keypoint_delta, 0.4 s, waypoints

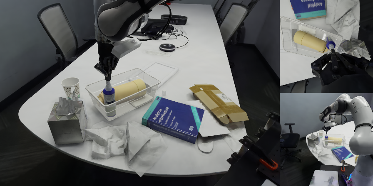R -124 392 655, -7 100 5, -52 1 -85, 0. Camera 597, 1 58 81, 100 -3 0

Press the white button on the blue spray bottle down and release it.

R499526500497501497502500504
